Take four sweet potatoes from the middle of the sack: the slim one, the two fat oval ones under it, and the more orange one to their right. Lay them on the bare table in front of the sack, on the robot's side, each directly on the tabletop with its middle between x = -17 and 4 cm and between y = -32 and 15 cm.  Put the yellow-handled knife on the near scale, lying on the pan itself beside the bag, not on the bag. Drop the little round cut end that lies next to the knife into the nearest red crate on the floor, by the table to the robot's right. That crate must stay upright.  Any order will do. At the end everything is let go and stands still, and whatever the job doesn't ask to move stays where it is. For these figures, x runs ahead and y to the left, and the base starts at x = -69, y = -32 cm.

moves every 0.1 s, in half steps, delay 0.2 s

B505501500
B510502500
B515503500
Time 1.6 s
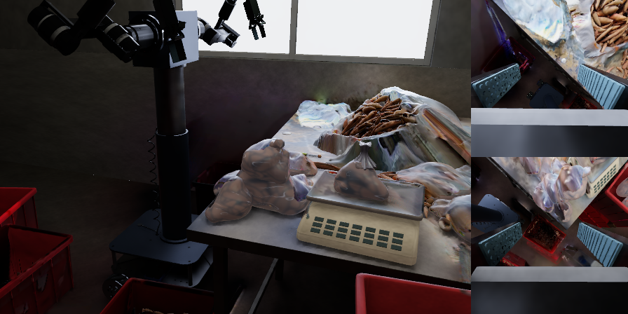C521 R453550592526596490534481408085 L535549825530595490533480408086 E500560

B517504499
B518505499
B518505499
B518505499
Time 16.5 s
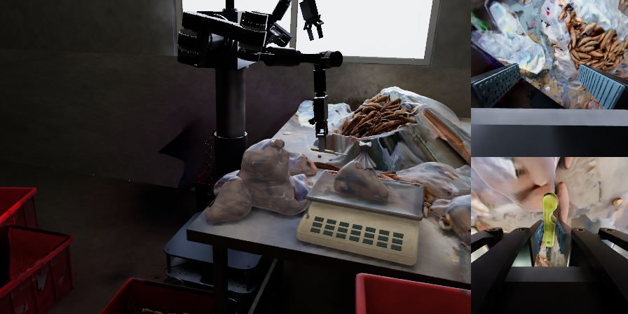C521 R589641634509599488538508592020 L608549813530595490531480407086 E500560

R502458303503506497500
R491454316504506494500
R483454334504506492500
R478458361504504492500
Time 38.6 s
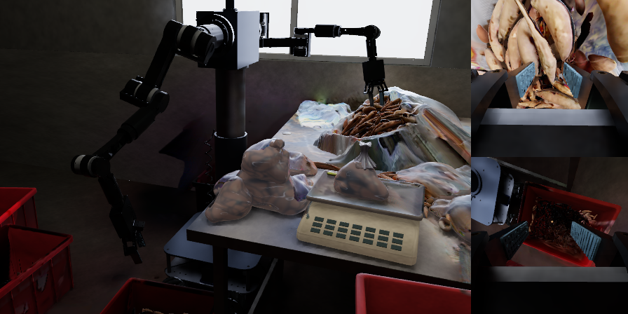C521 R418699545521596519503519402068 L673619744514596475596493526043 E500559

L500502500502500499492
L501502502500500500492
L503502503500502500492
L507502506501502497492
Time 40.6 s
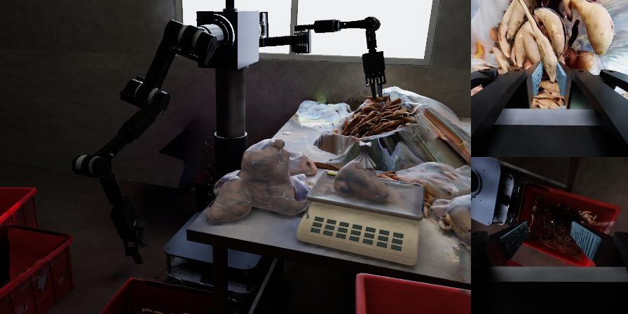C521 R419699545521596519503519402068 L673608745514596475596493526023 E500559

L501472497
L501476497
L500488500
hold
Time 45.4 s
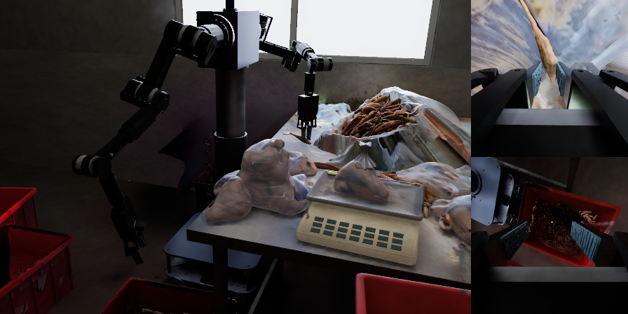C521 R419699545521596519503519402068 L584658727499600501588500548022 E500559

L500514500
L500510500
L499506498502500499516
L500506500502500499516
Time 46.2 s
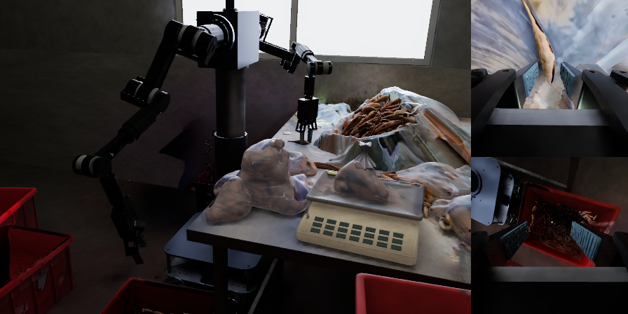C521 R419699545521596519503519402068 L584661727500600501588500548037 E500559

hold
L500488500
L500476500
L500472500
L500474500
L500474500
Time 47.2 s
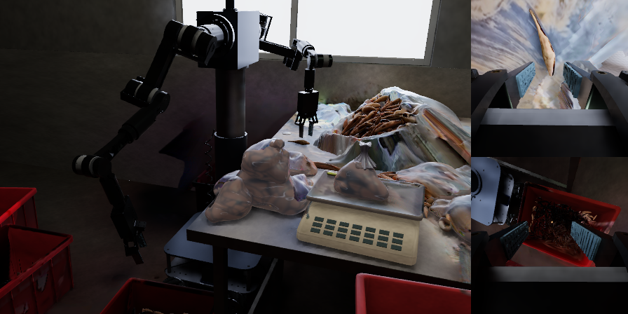C521 R419699545521596519503519402068 L584651726500600501588500548066 E500560

L500472500500500500505
L500472500
L500474500
L500486500
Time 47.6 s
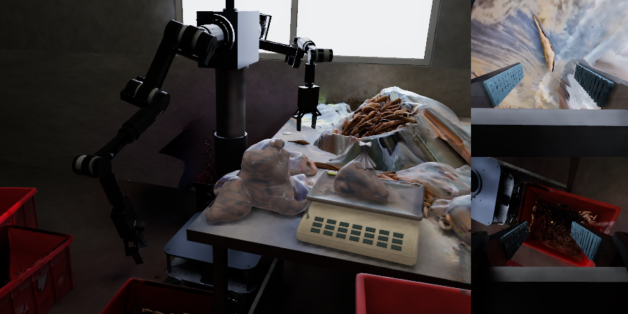C521 R419699545521596519503519402068 L584645726499600501588500548079 E500560

hold
hold
hold
L518496502499500498500
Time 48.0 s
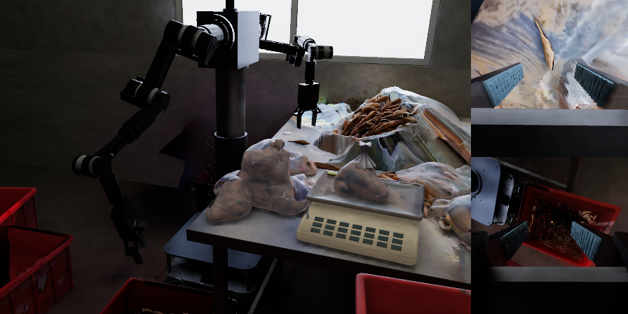C521 R419699545521596519503519402068 L584643726499600501588500548079 E500560

L567486507495504491500
L625472516490508485500
L673452530488508479500
L703432546488508473500
L708418561488510468500
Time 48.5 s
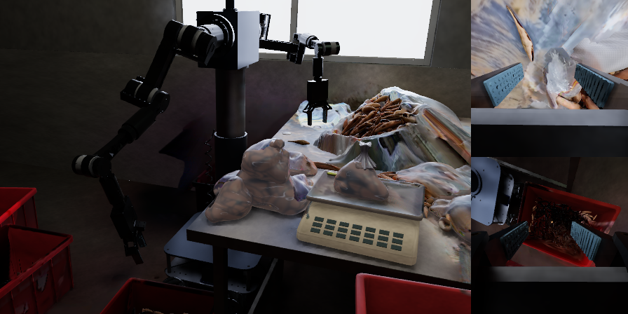C521 R419699545521596519503519402068 L608637729509599495590494542079 E500560

L697408572490508467500
L667410577493506470500
L629422567495506476500
L576452544497502486500
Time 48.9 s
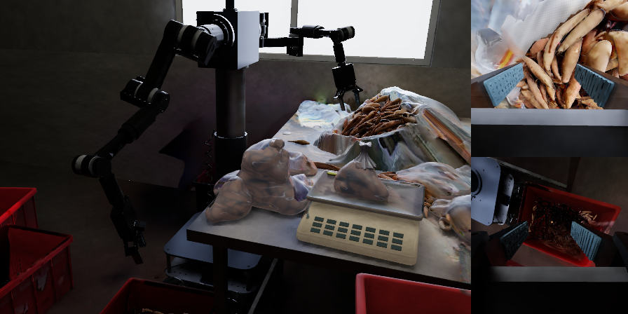C521 R419699545521596519503519402068 L649618743532594486590475536079 E500560

L528482517
L506496504
hold
hold
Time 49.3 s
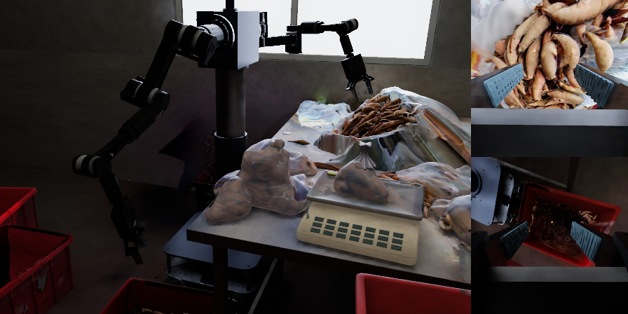C521 R419699545521596519503519402068 L659612750537592485589470536079 E500560

hold
L503510497502500499495
L509522495502500499495
L511526494500500500495
L509526495500498500492
L509526495500498500492
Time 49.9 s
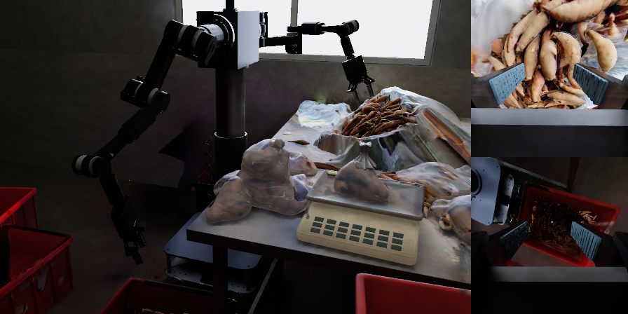C521 R419699545521596519503519402068 L660615749537591485588470536073 E500560

L509526495500500500492
L509526495500500500492
L509526495500500500492
L506516498500500500492
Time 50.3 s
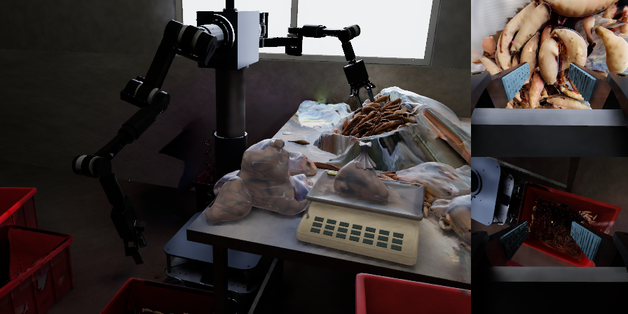C521 R419699545521596519503519402068 L663621748538591485588470537062 E500560

L506512498
L508516497
L505514496
L503512497
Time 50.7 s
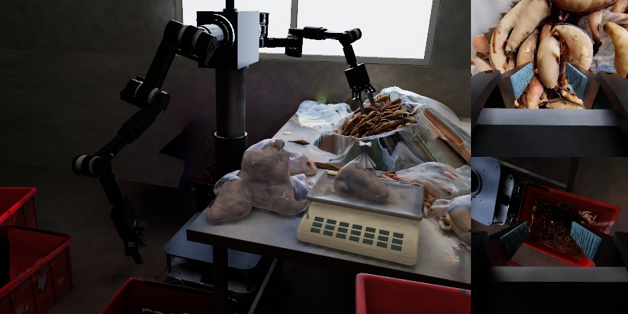C521 R419699545521596519503519402068 L664624747538591485588470537054 E500560

L502508499
L502506499
L502502499500500500495
L500500500500500500495
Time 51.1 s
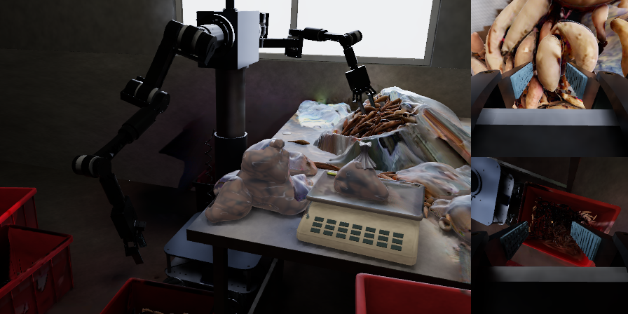C521 R419699545521596519503519402068 L665626747538591485588470537054 E500560

L500500500500500500492
L500500500500500500492
L500500500500500500492
L500500500500500500492
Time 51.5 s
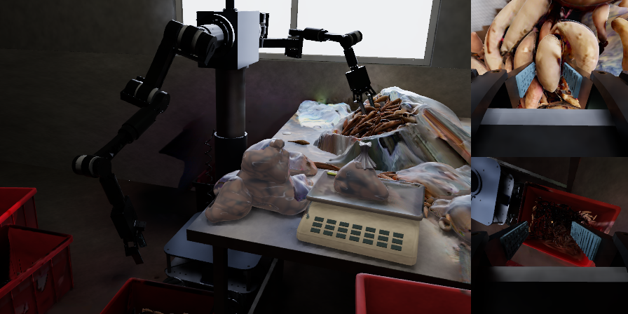C521 R419699545521596519503519402068 L665626747538591485588470537043 E500560

L500502500500500500492
L500502500500500500495
L500500500500500500495
L496488501500500500506
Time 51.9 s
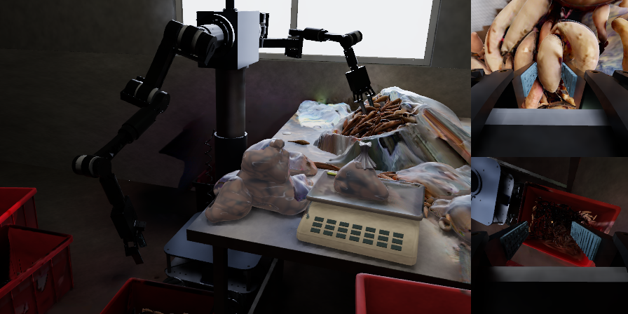C521 R419699545521596519503519402068 L665626747538591485588470537039 E500560

L491478505
L492482503
L498482501
L500476500
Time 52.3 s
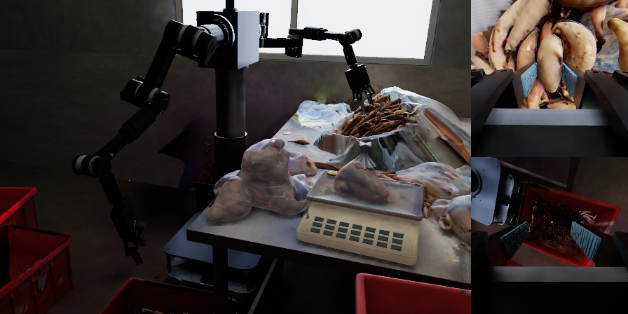C521 R419699545521596519503519402068 L664624747538591485588469536039 E500560

L502472499
L504472499
L504476499
L502476499
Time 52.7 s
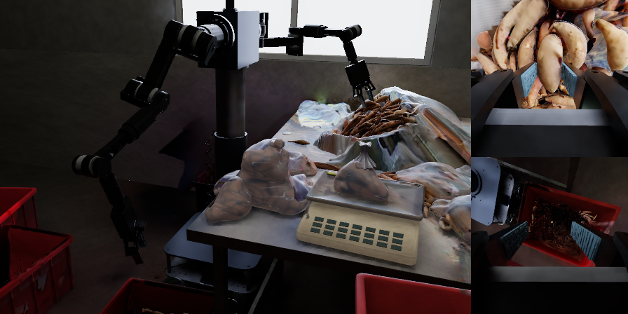C521 R419699545521596519503519402068 L664618747538591485588470536039 E500560

L502474499
L502474499
L501474497
L503476497
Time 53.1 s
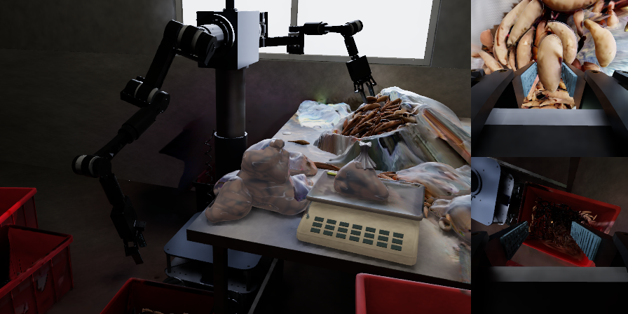C521 R419699545521596519503519402068 L664612747538591485588470537039 E500560

L502488499
hold
hold
hold
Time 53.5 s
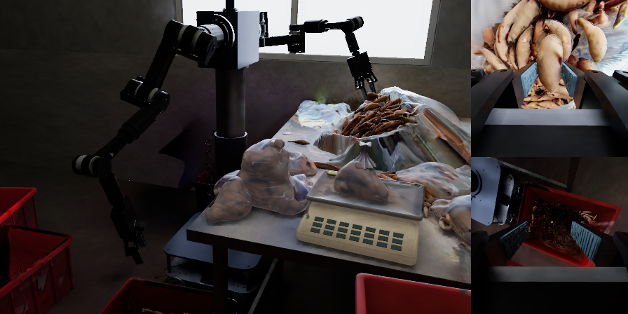C521 R419699545521596519503519402068 L665609746538591485588470537039 E500560

L479512495501500504500
L427544487503496514500
L361578481503492525500
L308598484505492530500
L278598495511490534500
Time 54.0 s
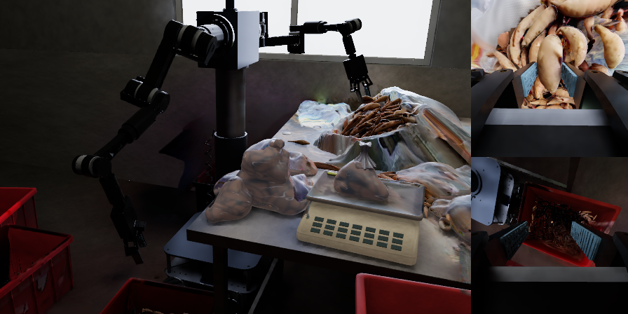C521 R419699545521596519503519402068 L649618744529595487589478539039 E500560

L269584511513490534500
L289564523513492529500
L330542525511494524500
L401522520507496512500
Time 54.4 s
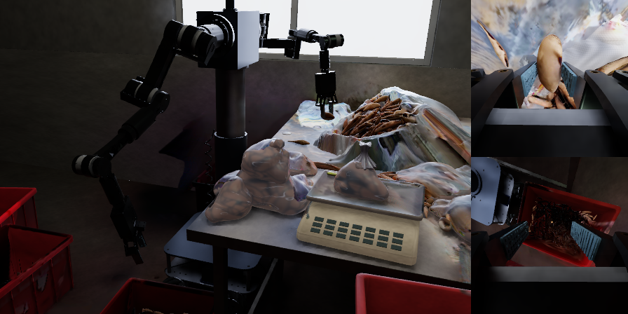C521 R419699545521596519503519402068 L602636745506600497589496546039 E500560

L463508509
L497502503
L500500500
hold
